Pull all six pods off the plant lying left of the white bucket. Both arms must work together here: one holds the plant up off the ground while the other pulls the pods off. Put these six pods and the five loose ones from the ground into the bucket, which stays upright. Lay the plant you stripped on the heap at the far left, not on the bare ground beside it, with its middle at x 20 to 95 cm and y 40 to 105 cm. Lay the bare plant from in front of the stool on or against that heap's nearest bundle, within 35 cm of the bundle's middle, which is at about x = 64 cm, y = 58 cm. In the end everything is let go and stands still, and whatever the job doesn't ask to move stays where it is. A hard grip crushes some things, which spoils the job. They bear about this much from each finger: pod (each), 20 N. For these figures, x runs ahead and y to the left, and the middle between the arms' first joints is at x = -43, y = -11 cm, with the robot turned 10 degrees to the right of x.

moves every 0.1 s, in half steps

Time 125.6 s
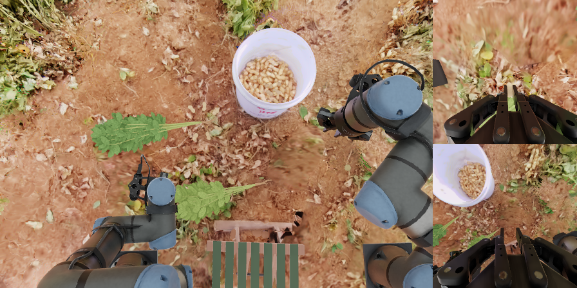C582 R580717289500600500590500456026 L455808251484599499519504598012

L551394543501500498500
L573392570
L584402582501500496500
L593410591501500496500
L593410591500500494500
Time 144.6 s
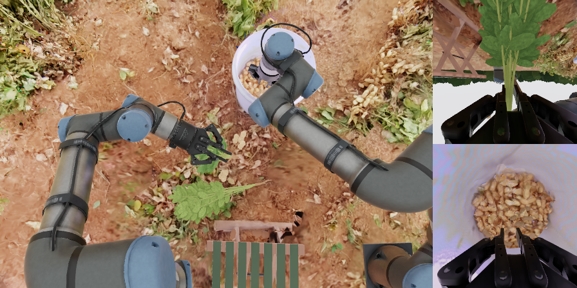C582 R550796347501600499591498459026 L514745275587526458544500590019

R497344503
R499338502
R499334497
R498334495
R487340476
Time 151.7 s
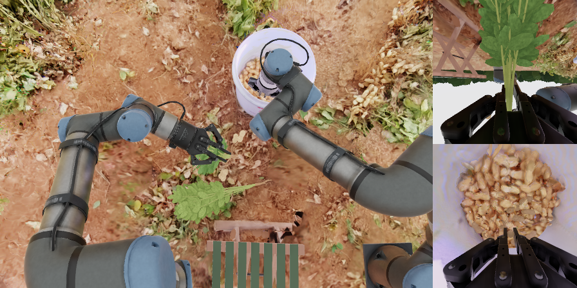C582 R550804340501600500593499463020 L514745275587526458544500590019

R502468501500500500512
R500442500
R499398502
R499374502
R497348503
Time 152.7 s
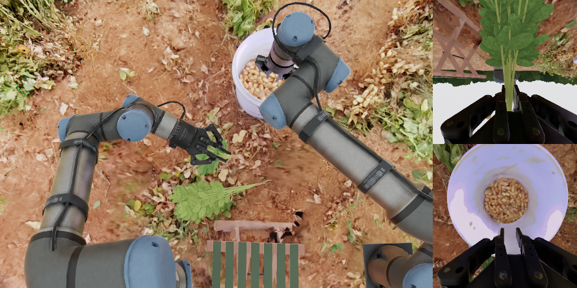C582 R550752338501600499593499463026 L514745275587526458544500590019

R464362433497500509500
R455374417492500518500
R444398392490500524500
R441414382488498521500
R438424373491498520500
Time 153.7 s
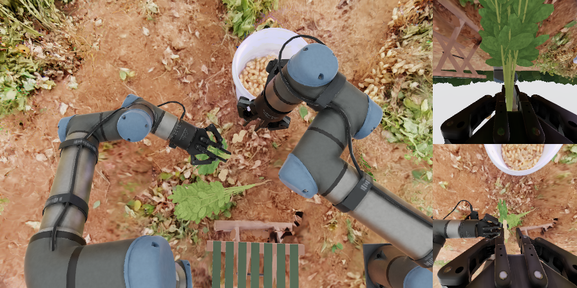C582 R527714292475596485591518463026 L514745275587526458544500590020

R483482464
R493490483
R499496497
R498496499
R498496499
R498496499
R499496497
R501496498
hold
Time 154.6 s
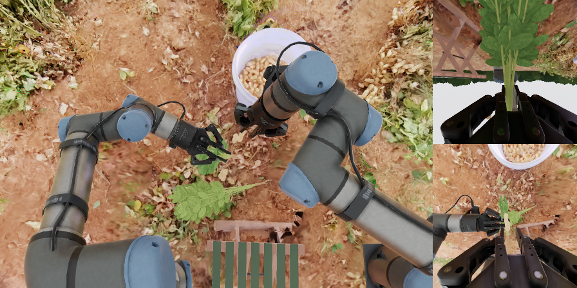C582 R525712288474595485591519463026 L514745275587526458544500590020

hold
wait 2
R492518499
R484538497497498501500
R479552493
R482556492
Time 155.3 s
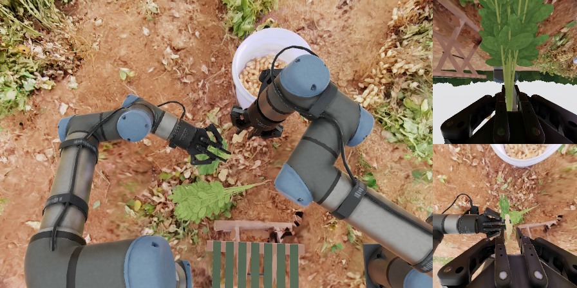C582 R522717287473595484591519463026 L514745275587526458544500590020

R486552493
R487550494
R491530495
R494516498
R500504500501500498487
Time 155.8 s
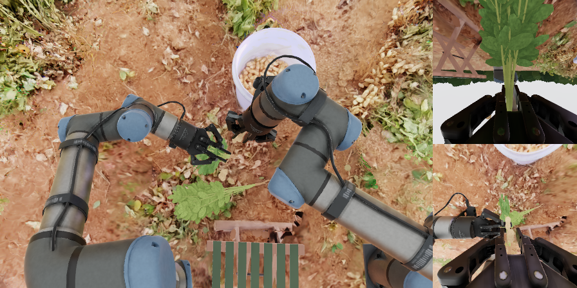C582 R520724286473595484591519463026 L514745275587526458544500590020

R500504500501500498487
R500502500501500498488
hold
hold
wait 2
R507498522
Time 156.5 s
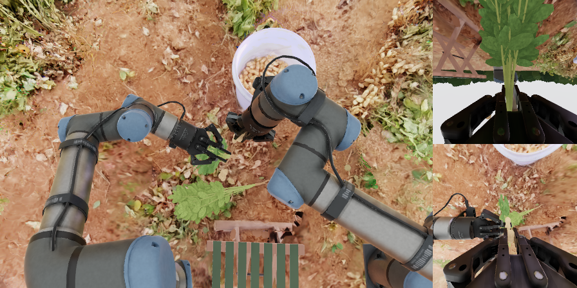C582 R521724286474595484591519464014 L514745275587526458544500590020

R519496543
R535504571501500496500
R543514578505500493500
R556528602508500488500
R565536618510500484500
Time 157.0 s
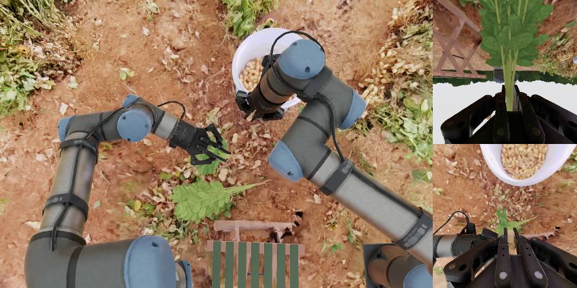C582 R529727304479597487592515464014 L514745275587526458544500590019

R573540631511500481500
R573540631511500481500
R572544629511500481500
R570548628510500482500
R565572613510500482500
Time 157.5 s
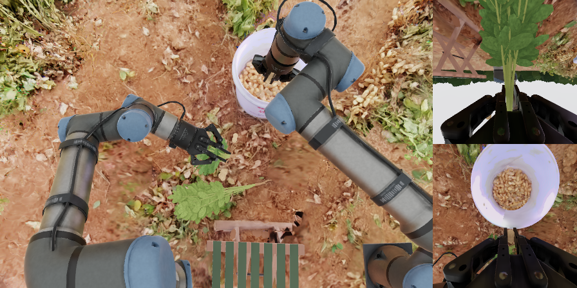C582 R544736331493600495593505465014 L514745275587526458544500590019

R560592603510500482500
R541622571506500489500
R529636550
R514648520
R508650507
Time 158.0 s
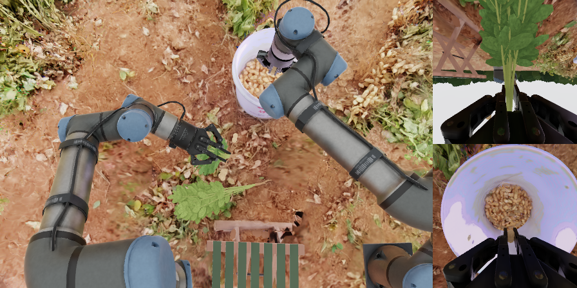C582 R552766346500600500594500465014 L514745275587526458544500590019

R503652499
R503654499
R503642499
R503630499
R503598499
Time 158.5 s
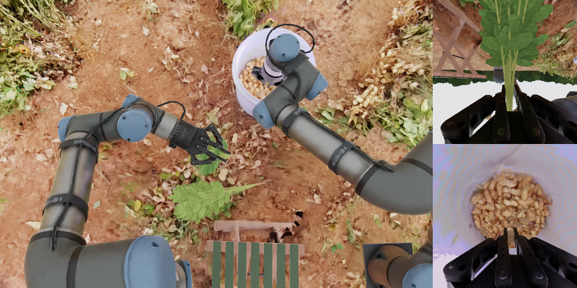C582 R552798346500600500594500465014 L514745275587526458544500590019

R503576499
R503538499
R503518499
hold
hold
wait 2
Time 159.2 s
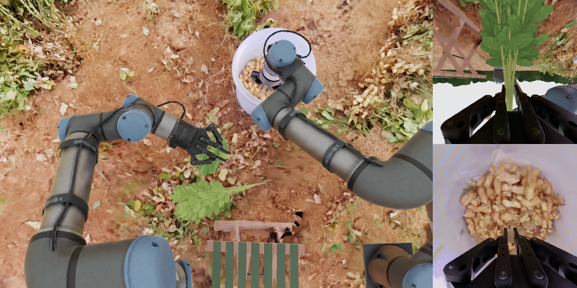C582 R553805346500600499594500465014 L514745275587526458544500590019

R502496501500500500513
R502494501500500500513
R500466500500500500511
R500440500
R497392501
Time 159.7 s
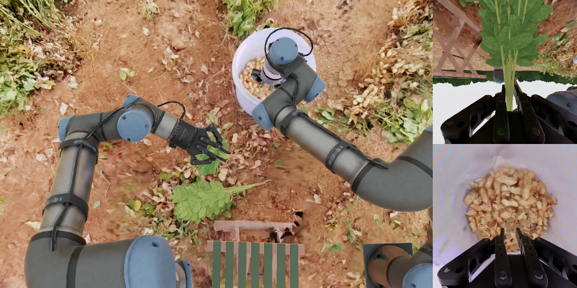C582 R553801346500600499594499465026 L514745275587526458544500590019

R497366503
R497340503
R497338501
R498334499
R497334497
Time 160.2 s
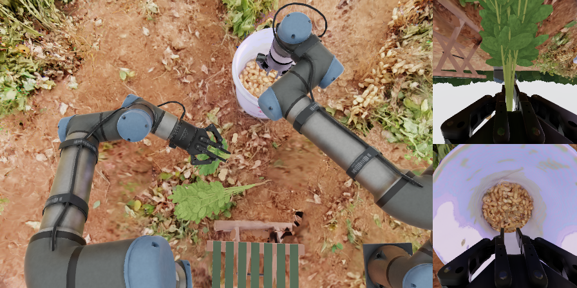C582 R553765346500600499594499465026 L514745275587526458544500590019

R493340472
R487346447504502501500
R480372406508502503500
R475394383509502503500
R472426361509502503500
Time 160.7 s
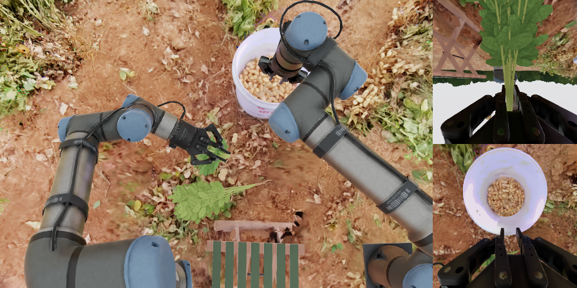C582 R550737331499600502593501464026 L514745275587526458544500590019

R471438357509502503500
R471450350511502504500
R469450350511500504500
R469450350511502504500
R469450350509502503500
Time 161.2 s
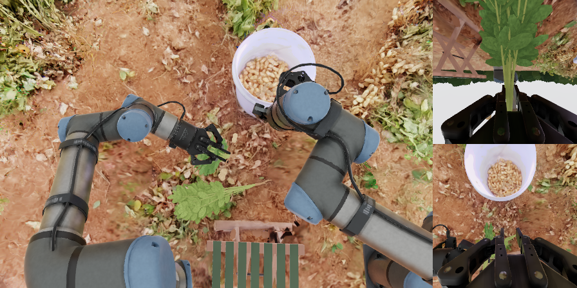C582 R542724294497599511593507463026 L514745275587526458544500590019

R469450350509502503500
R467450351509502503500
R446450363511502504500
R423452374513502505500
R391462418513502505500
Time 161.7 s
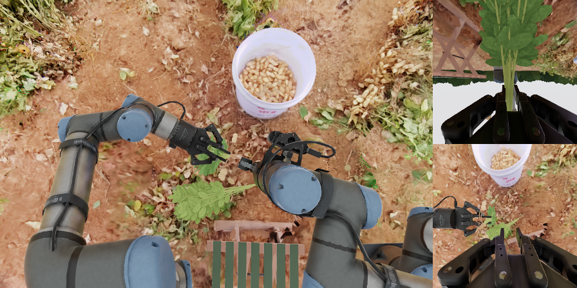C582 R530714263495598520592512463026 L514745275587526458544500590019

R374470454515502505500
R388484487511502504500
R416494492508502501500
R458498498
R482498498
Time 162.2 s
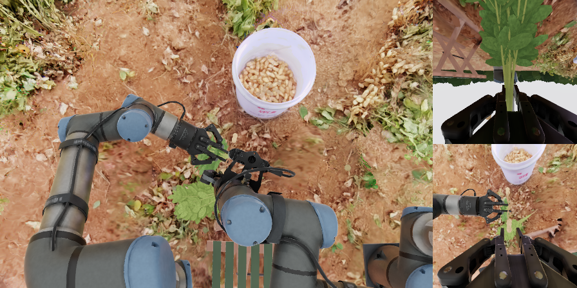C582 R510712259494596527591516462026 L514745275587526458544500590019

hold
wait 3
R498516506499498502500
R498534512
R499548515
R497548514
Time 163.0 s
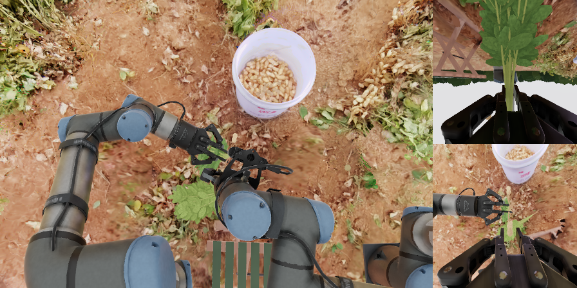C582 R510717261492596526591517463026 L514745275587526458544500590019

R497546514
R497546514
R499530508
R501514503
R500502500500500500487
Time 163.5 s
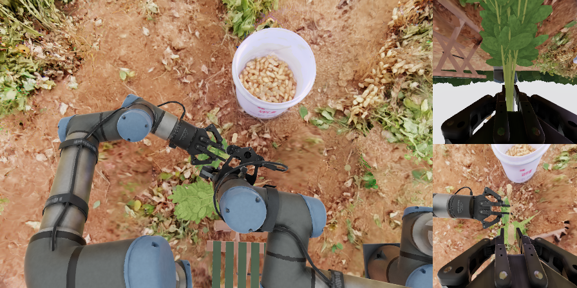C582 R509723262492596526591517463026 L514745275587526458544500590019

R502502501500500500487
R502502501500500500488
hold
hold
hold
R496494480
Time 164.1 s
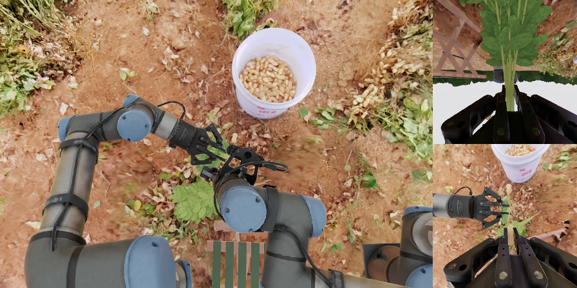C582 R509724262492596526591517463013 L514745275587526458544500590019

R493486459
R531472473496500501500
R570462505494500500500
R613454541490500499500
R624454551491500497500
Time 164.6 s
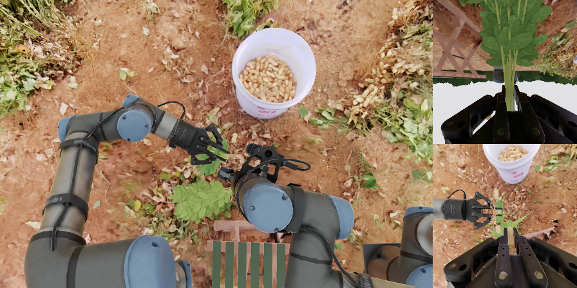C582 R519717261493597523591516463013 L514745275587526458544500590019

R619472584489500496500
R601494605489500496500
R569524630489500496500
R548540635489500496500
R529552641490500499500
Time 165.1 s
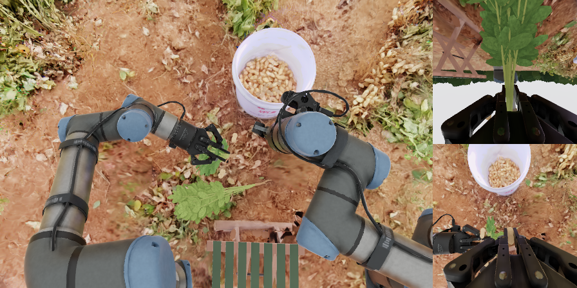C582 R541718288496599513592509461013 L514745275587526458544500590019

R527554643490500499500
R522556643491500497500
R524558644489500496500
R525560642489500496500
R526562640490500499500
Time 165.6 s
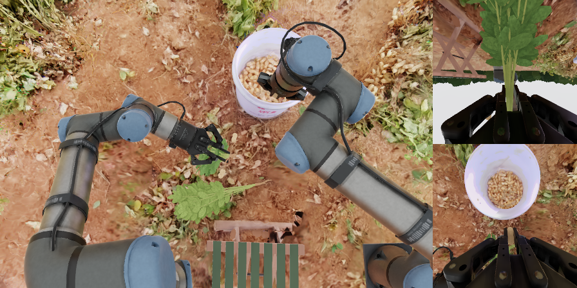C582 R547731321498600505592504461013 L514745275587526458544500590019

R521582628491500497500
R521600617489500496500
R515626586492500497500
R511638561
R504654527
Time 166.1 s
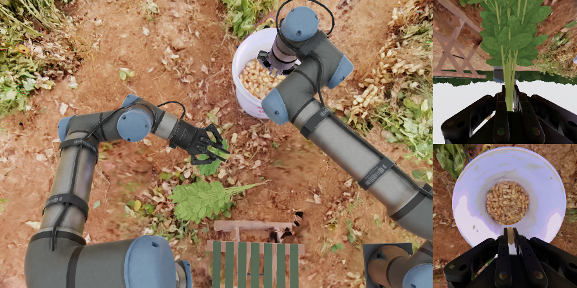C582 R551753342499600500592501461013 L514745275587526458544500590019

R502658511
R500660500
R500658500
R500650500
R500640500
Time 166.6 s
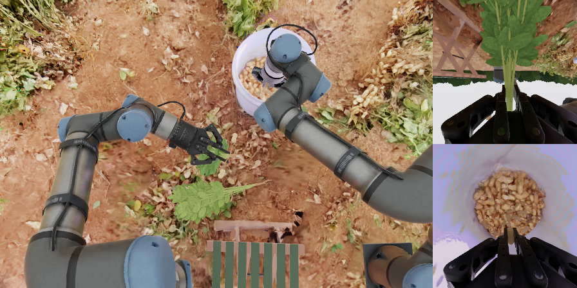C582 R551792343499600500592501461013 L514745275587526458544500590019

R500606500
R500580500
R500540500
R501520498
R501504498
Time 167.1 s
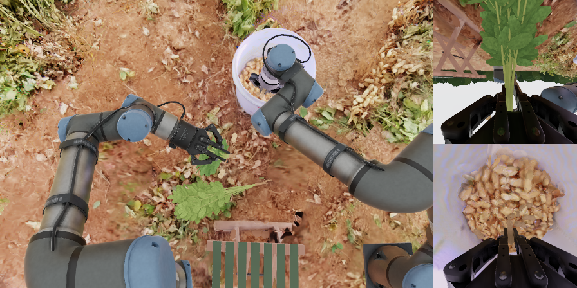C582 R551804343500600500592500461013 L514745275587526458544500590019

hold
hold
hold
R498500499500500500513
R500496500500500500513
R500468500500500500512
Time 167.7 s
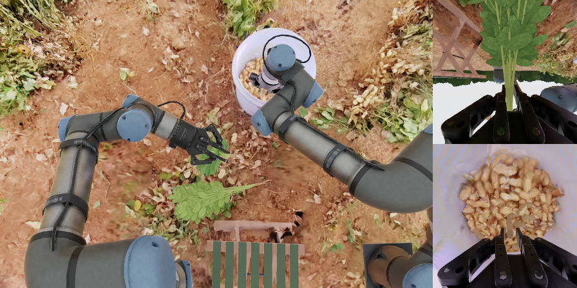C582 R551804343500600500592500461026 L514745275587526458544500590019

R500442500
R497394501
R497370501
R497344503
R497340501
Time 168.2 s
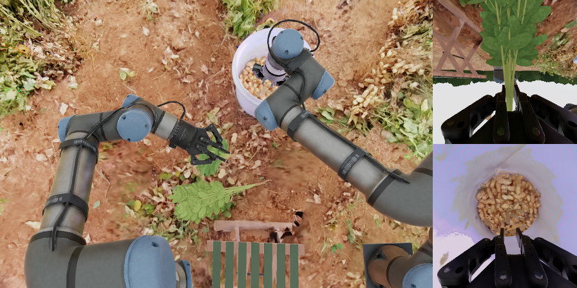C582 R551779343500600499592500461026 L514745275587526458544500590019

R496334499
R498336495
R491342470
R487350447504500501500
R479372408509500499500
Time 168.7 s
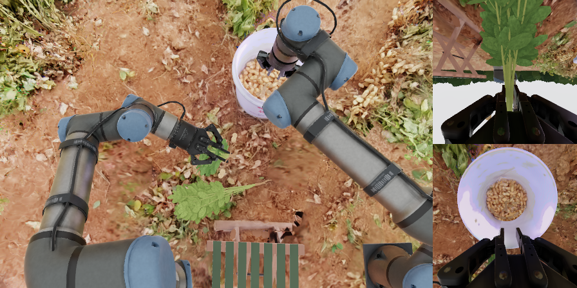C582 R550747338500600500592500461026 L514745275587526458544500590019

R475392388515500499500
R473422364515500499500
R471436359516500501500
R470446354515500501500
R468446354515500499500
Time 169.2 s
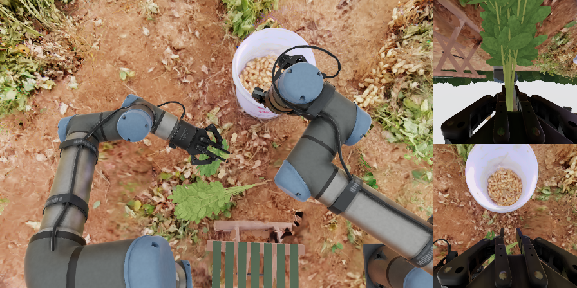C582 R544729309500599511592504461026 L514745275587526458544500590019

R470446354515500499500
R471446352515500499500
R468448354515500501500
R464450354515500501500
R436470368517500500500
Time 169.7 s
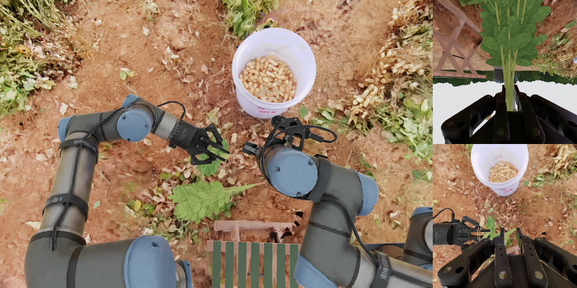C582 R535716272501597524592509462026 L514745275587526458544500590019

R412488381520500498500
R386522427522500499500
R380542463521500501500
R398548494515500501500
R423538497509500499500
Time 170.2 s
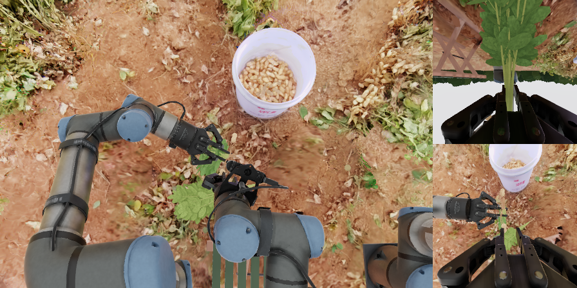C582 R513721259501593538592514464026 L514745275587526458544500590019

R462520500
R484508499
hold
hold
R504516508
R506534515499498502500
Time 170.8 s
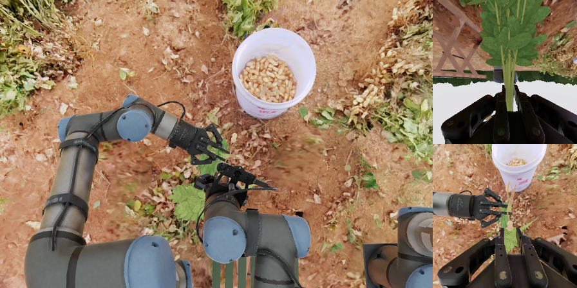C582 R508725260501592539592514464026 L514745275587526458544500590019

R505548521
R504548520
R502546520
R502544518
R501528511
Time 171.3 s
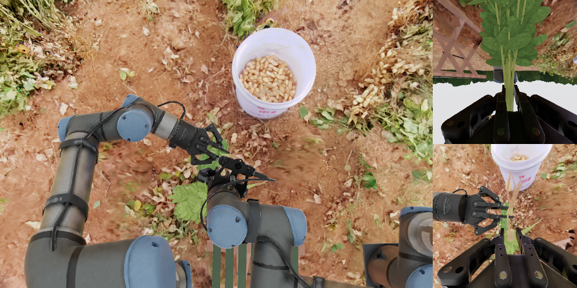C582 R509735264500592539592515464026 L514745275587526458544500590019

R501514504
R500502500500500500487
R502502501500500500487
R502502501500500500489
hold
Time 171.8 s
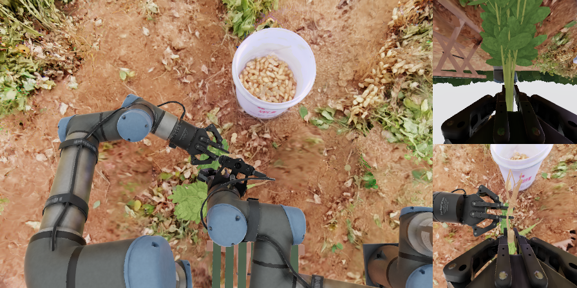C582 R509736264500592539592515464014 L514745275587526458544500590019

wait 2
R494492481
R487484459
R518456472496500501500
R554430502491500501500
R595408531489500501500
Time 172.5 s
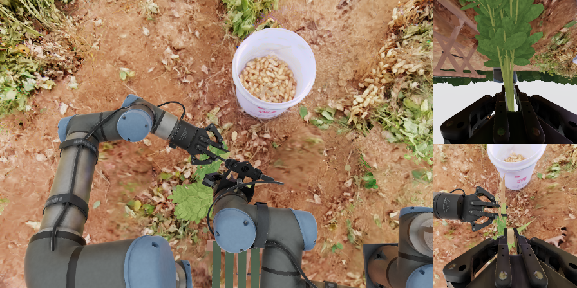C582 R514728261501593536592513464014 L514745275587525458544500590021

R608398537489500501500 L498502499500502500480
R611410564487500502500 L498502499500500500479
R606430585483500500500 L500500500500500500480
R580478619483502500500
R557510634483500500500
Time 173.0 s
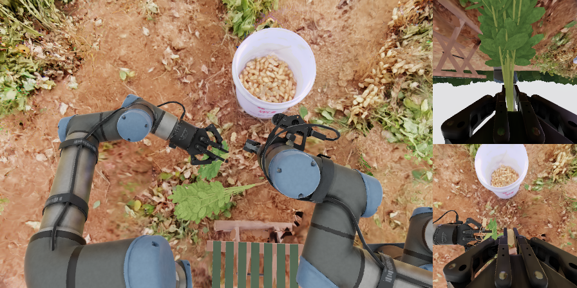C582 R537714280501597524592508462014 L514745275587526458544500590019

R534546645483500500500
R526554646483500500500
R519562646485500501500
R519562646485500501500
R520564644485500501500
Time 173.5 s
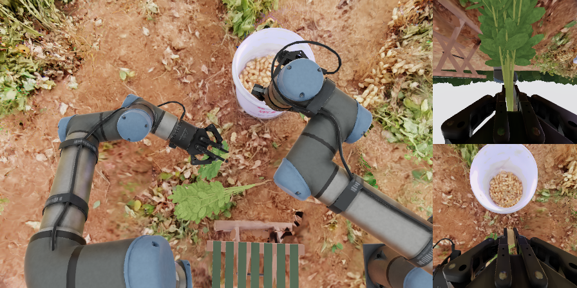C582 R543726314501599511592504462014 L514745275587526458544500590019

R520564644485500501500
R519580634483500500500
R518594627483500500500
R513624596487500500500
R511640573
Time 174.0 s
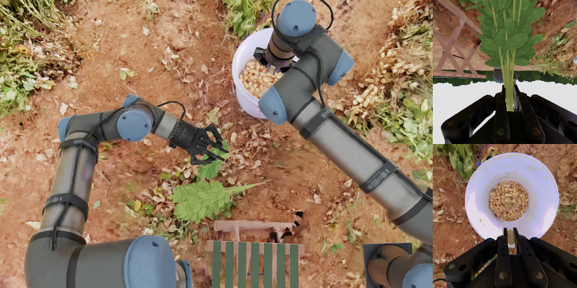C582 R547744340500600500592500461014 L514745275587526458544500590019

R505656535
R502660518
R501664503
R500662500
R501654498
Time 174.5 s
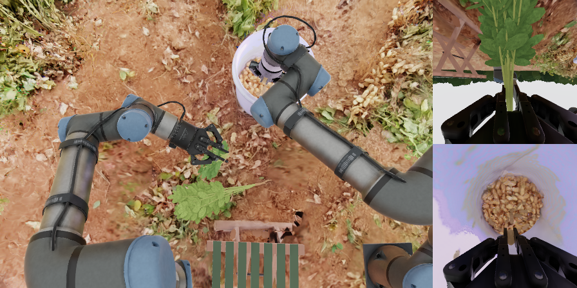C582 R548784345500600500592500461014 L514745275587526458544500590019

R500644500
R500612500
R500584500
R500542500
R500520500
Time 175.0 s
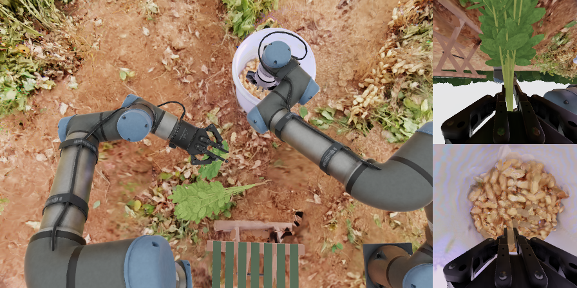C582 R548803345500600500592500461014 L514745275587526458544500590019

R500500500
R500500500
R501494498
hold
R497496501
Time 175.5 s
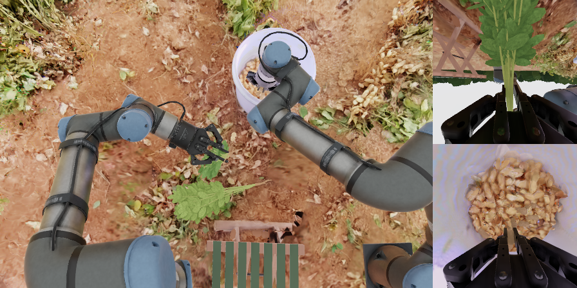C582 R549803345501600499592499461014 L514745275587526458544500590019

R497496501
R497494501500500500512
R497492501500500500512
R499468502500500500511
R499446502
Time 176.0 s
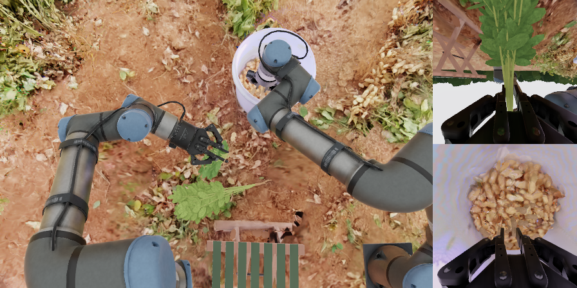C582 R549801345501600499592499461026 L514745275587526458544500590019

R499408502
R500386500
R500362500
R500356500
R498352499
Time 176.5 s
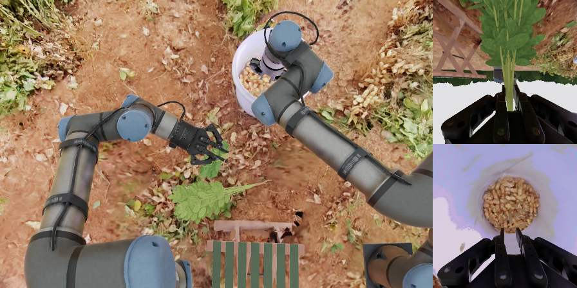C582 R549775345501600499592499461026 L514745275587526458544500590019

R499352497
R489354482
R480360466
R460380431489498509500
R448398410478498516500
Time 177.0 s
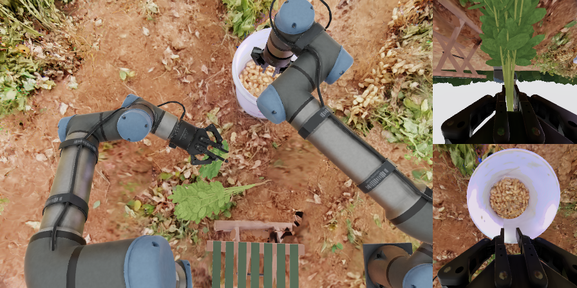C582 R544741336498600495592500462026 L514745275587526458544500590019

R435426387472496520500
R430444378473496518500
R428458371473496518500
R428462371473498518500
R434464380473498518500
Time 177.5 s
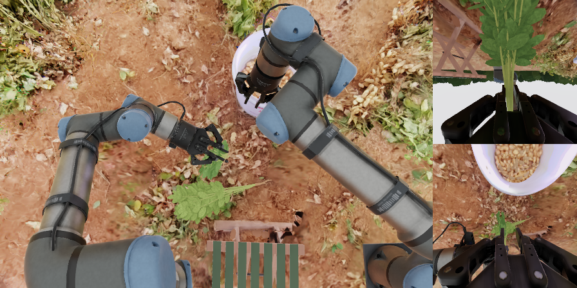C582 R528728308483595473593506464026 L514745275587526458544500590019

R436468385473498518500
R450478411481498512500
R463486430489498507500
R482494466
R493498485
